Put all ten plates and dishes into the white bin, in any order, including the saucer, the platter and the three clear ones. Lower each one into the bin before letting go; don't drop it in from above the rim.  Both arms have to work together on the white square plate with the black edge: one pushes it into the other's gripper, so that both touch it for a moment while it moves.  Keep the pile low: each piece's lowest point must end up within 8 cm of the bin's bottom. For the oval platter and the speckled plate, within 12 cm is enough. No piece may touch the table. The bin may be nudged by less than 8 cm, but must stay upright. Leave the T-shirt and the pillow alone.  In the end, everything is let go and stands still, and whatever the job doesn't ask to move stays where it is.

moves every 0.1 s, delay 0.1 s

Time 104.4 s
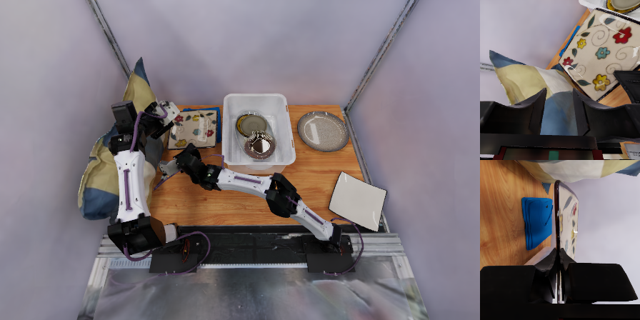C560 R449696385450530581491405529006 L432659391530544584560560447044

R501498502
R501499501
R501499501
R501499501
R501499501
R501499501
R501499501
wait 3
R505497502
R509495503
R523491506500501500494
R534486508499502500494
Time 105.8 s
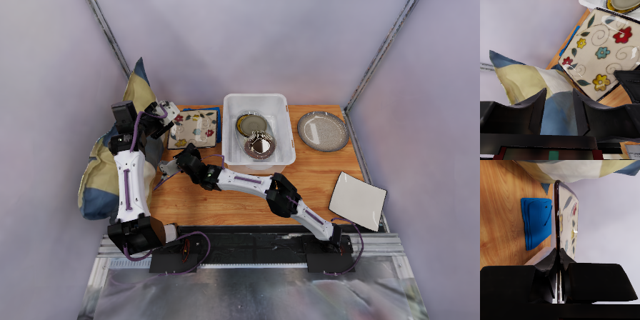C560 R450696384450530581491405529006 L432659391530544584560560447044

R538483512
R541480517500502503494
R541482517500502504494
R539489513499500503494
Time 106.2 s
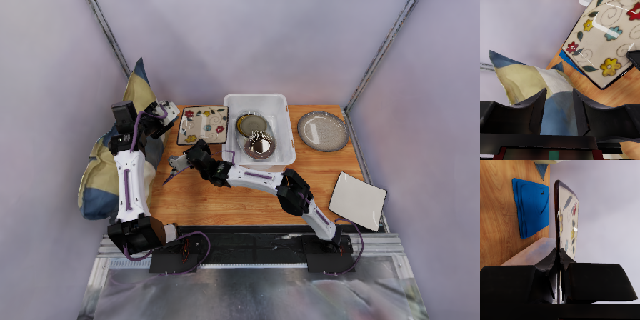C560 R463690388454530584491405530006 L432659391530544584560560447044

R536497510498499502494
R535502509497497502494
R532506508497497502494
R534508509496497502494
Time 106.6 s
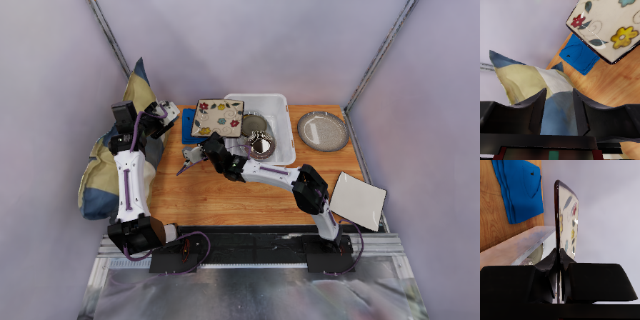C560 R477685392458529586495405530006 L432659391530544584560560447044

R534508511497497503494
R533508510497497504494
R533510511496497505494
R533512511496497505494
